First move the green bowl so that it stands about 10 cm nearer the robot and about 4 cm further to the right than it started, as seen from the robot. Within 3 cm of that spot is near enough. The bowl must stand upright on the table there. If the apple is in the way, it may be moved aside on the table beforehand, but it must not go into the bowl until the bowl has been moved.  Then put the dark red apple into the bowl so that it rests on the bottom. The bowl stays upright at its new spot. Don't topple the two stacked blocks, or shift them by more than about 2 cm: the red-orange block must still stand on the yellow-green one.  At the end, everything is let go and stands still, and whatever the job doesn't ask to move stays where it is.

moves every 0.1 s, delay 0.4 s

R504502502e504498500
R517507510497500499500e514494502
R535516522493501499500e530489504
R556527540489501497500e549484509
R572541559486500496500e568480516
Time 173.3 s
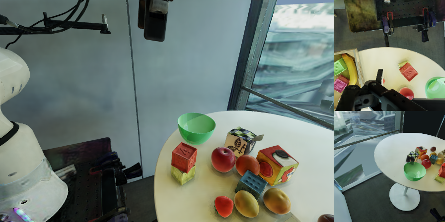C530 R495507309485599506477491597087e386451302

R581554578484499495500e583481525
R583566595484497494500e594485535
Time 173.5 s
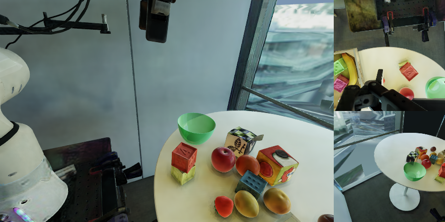C530 R497508310485599505477492597087e388451302

R561549572488498496500e573491530
R555557582490497495500e575497537
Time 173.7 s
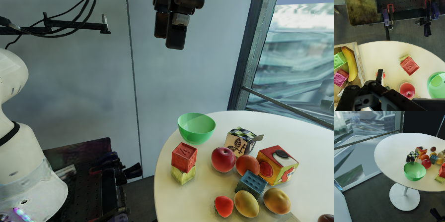C530 R504512316488599501477496597087e393449303

R549565595492496493500e573505544
R541578615494494491500e574512553
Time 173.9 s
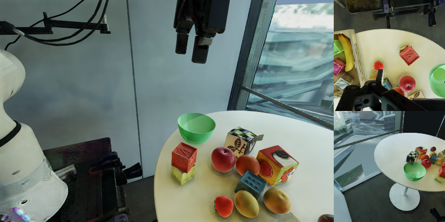C530 R514520328491599494476503597087e403446306

R527561590495495494500e557511542
R515567594497495495500e555517545
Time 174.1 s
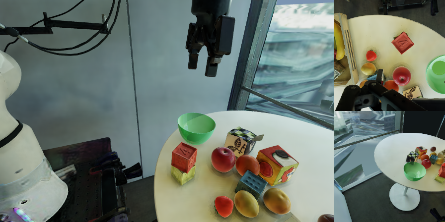C530 R522531341493599488473510596087e414444311

R508567591500495495500e549521546
R500567592501495494500e543523547
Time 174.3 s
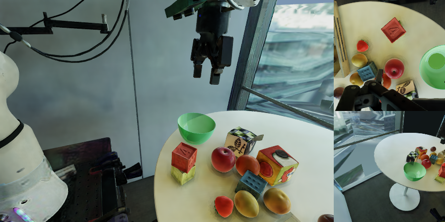C530 R528540355497599485472514595087e423445316

R494562582501496495500e535523544
R495546559501497497500e526519534
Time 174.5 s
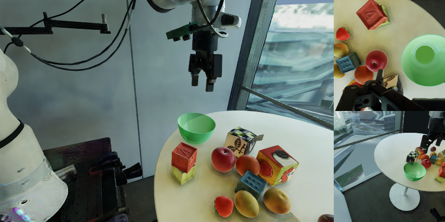C530 R530552371500598482468517593087e432446323

R503524533e516513520
R509506514
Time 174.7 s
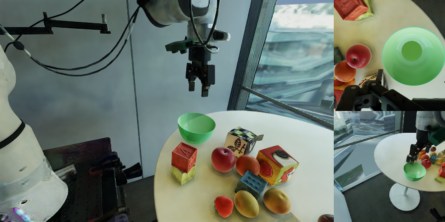C530 R530562384502599483466517593087e439449329

R512496504500501497500
R510493502500501497500
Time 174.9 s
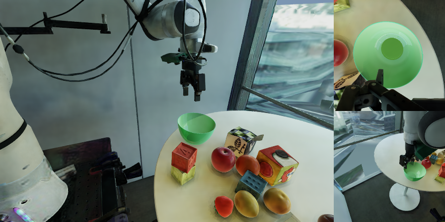C530 R527572397504599484463516592087e443452335

R509494500
R507495499
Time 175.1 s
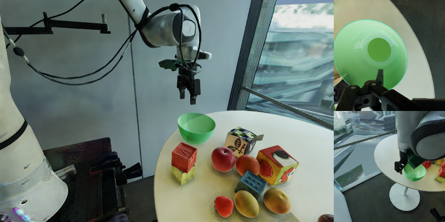C530 R525577402504599484462516591087e446454339

R506497499
R504498499
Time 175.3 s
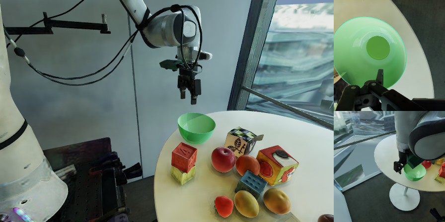C530 R526577403504599484462516591087e447455340

hold
hold
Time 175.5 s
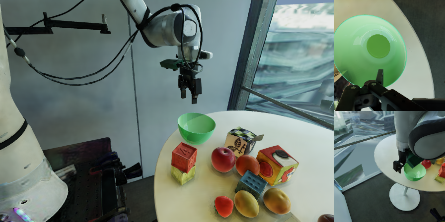C530 R527577403505599484463516591087e447455339

hold
hold
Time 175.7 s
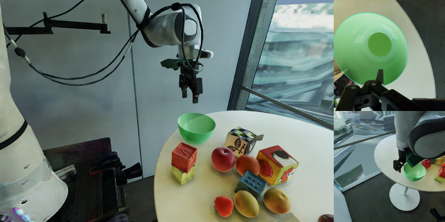C530 R528576403506599484463517591087e447455339

R497508498500500500460
R495516495500500500460
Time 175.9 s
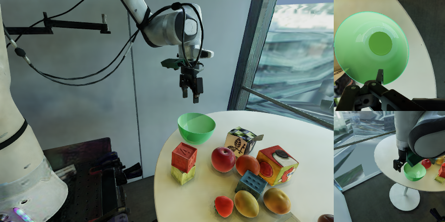C530 R528576402506599484463517592087e447455339

R494526492500500500460
R493532491500500500460
R494527492500500500464
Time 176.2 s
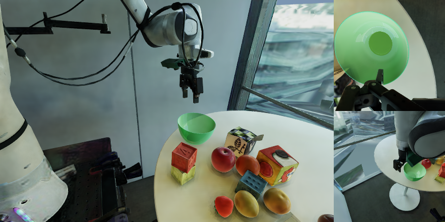C530 R528576402506599484464517592086e447455339

R496524493501500500474
R498520495501500500482
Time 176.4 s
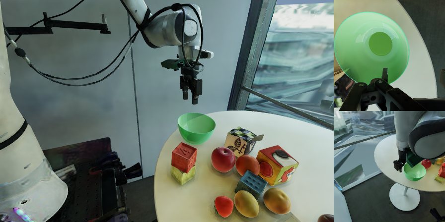C530 R528577402506598484464517592071e447455340

R499518495501500500492
R499516496
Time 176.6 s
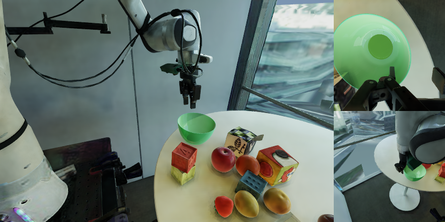C530 R527582401506598484464518591052e448455340

R498515496
R498513497
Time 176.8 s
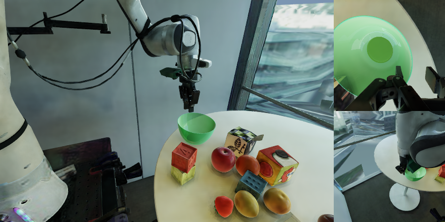C530 R527585400506598484464517592034e449456341

R498513497
R499513497
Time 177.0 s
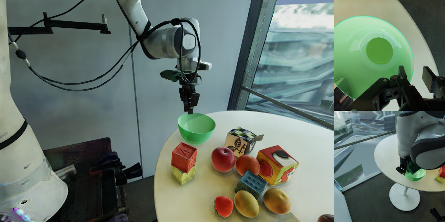C530 R527587400506598484464517592030e450457342

R499512496
R499509497
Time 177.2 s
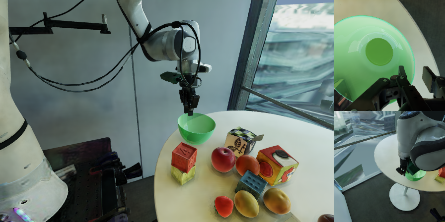C530 R527589399506599484464517592030e450457342

R498506497
R498504498
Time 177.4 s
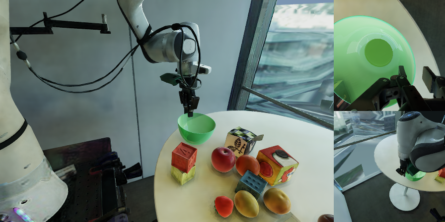C530 R527590399506599484464517592030e451458342

R498503498
R498503498
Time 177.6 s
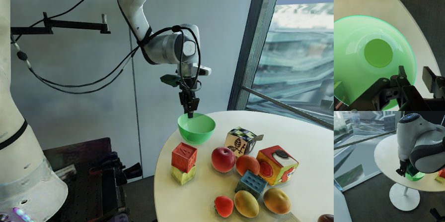C530 R527592399506599484464517592030e452458343

R498502497
R498502498
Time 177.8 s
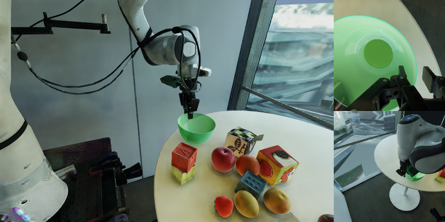C530 R528592399506599484464517592030e452458343

R498500499
R499499499
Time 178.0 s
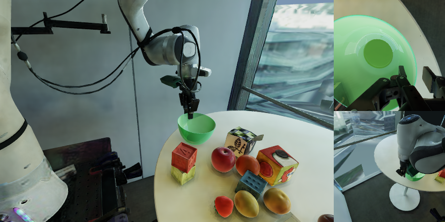C530 R528592399506599484464517592030e452458343

hold
hold
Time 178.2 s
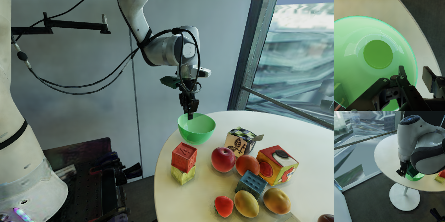C530 R527593399506599484464517592030e452458343

R499498500
hold
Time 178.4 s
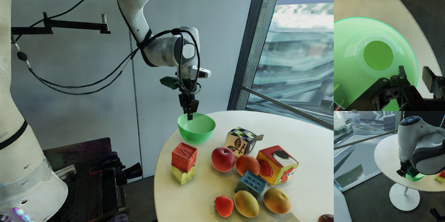C530 R527593398506599484464517592030e452458343

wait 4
R499500500500500500470
R499500500500500500470
R499500500500500500473
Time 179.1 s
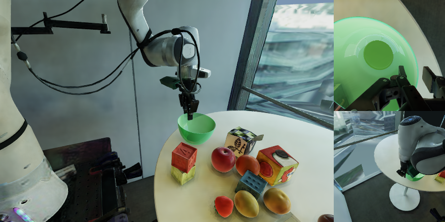C530 R527593399506599484464517592030e452458343

R500500500500500500481
R500500501500500500491
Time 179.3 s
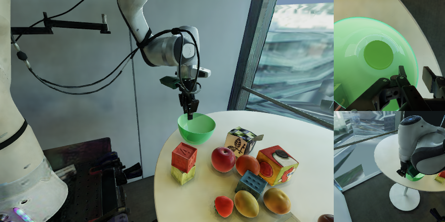C530 R527593398506599484464517592029e452458343

hold
hold
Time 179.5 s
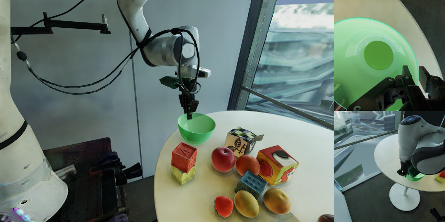C530 R527593398506599484464517592014e452458343

hold
hold
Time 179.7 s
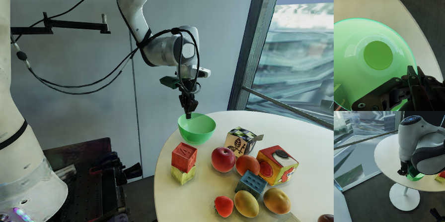C530 R527593398506599484464517592004e452458343

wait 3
R498489499
R497478498
R485475489
R473475478
R472482477
R465488471
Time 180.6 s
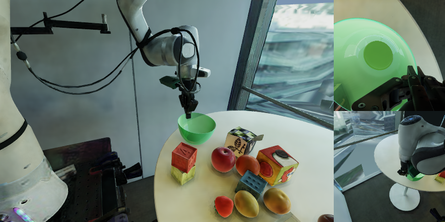C530 R527592399507599485464517592004e451458342

R463493469
R468496473
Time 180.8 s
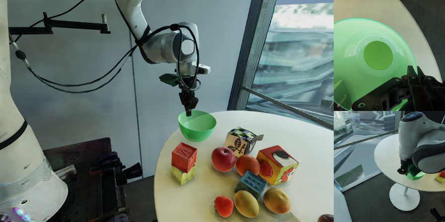C530 R526589399508599485464516592004e449456341

R470498475
R474498478
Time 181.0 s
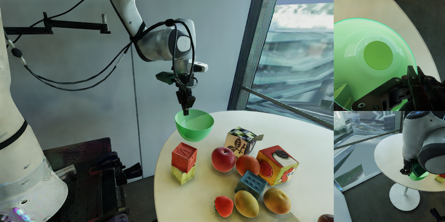C530 R523587396508599485463517592004e446454338

R476499480
R483498485
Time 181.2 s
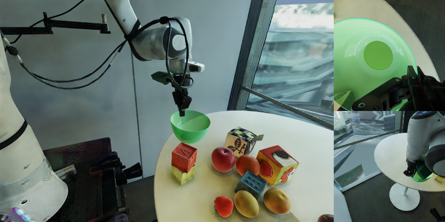C530 R518586391506598484463517591004e443452336

R489502489
R493505492
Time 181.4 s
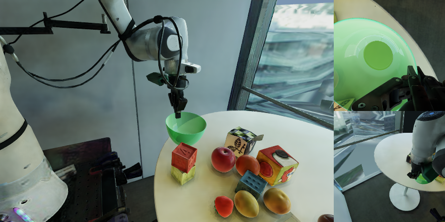C530 R514587388506598484463517591004e440450334

R496507494
R498506496
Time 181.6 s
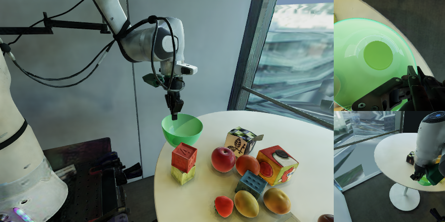C530 R510587385506598484463517591004e438449332

R501506497
R503507498
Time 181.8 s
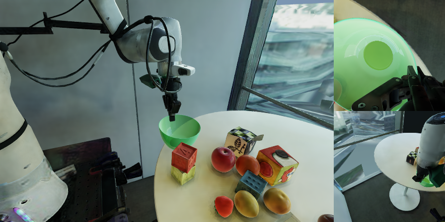C530 R508587384506599484463517591004e436449331

R504508499
R504510499
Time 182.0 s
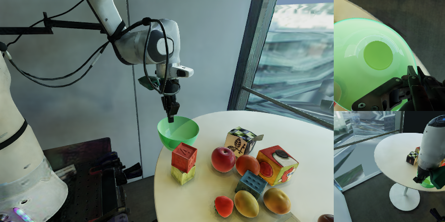C530 R507589383506599484463517591004e436449331

R504510500
R505508500
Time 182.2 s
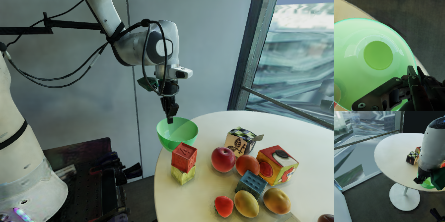C530 R507589383506599484463517591004e436449331

R505506500
R505504500
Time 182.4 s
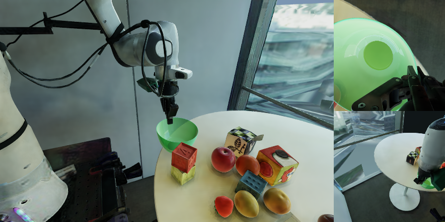C530 R506590383506599484463517591004e436449331

R506503500
R506503500
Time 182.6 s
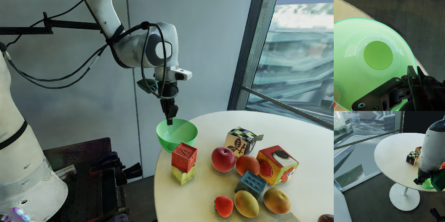C530 R506591383506599484463517591004e437449331

R505502500
R504502500
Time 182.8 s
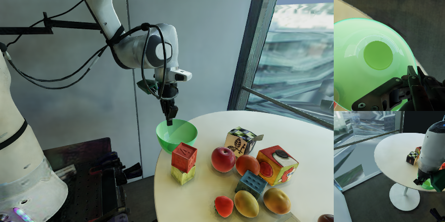C530 R506592383506599484463517591004e437449331

R503501501
R503500502
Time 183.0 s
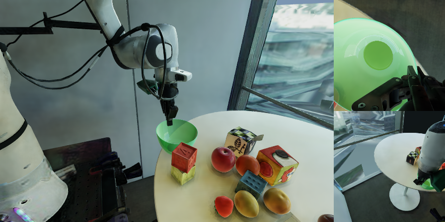C530 R506592383506599484463517592004e437449331

R503499502
R502499501
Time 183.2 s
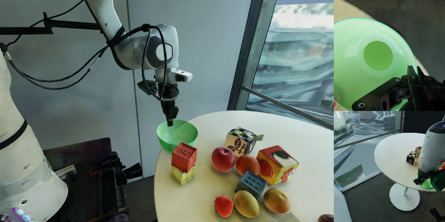C530 R507592382506599485464517592004e438449332

hold
hold
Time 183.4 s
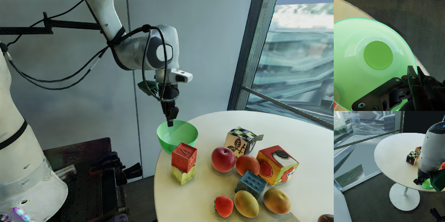C530 R507593382506599485464517592004e438449332

hold
hold
